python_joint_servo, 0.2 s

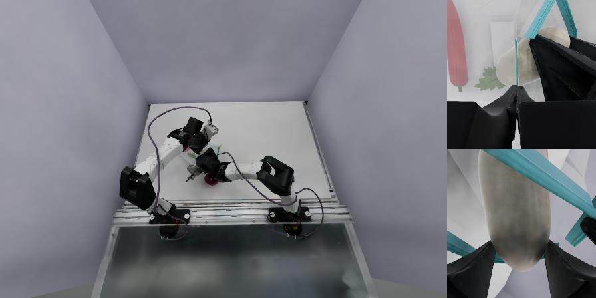R joints 66 115 72 2 35 -72, 315 95 98, 77 34 -55, 44 36 83, 51. L joints -28 87 72 -45 3 19, 315 144 148, 41 -28 -87, -71 -70 -11, 1. Camera -152 13 951, 50 1 -87, -1 -100 -2
right.servo_j([1.148, 2.012, 1.259, 0.034, 0.604, -1.263])
right.gripper.move(0.051)
left.servo_j([-0.484, 1.523, 1.254, -0.779, 0.056, 0.326])
left.gripper.move(0.001)

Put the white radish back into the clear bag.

right.servo_j([1.141, 2.033, 1.268, 0.053, 0.563, -1.252])
right.gripper.move(0.038)
left.gripper.move(0.000)
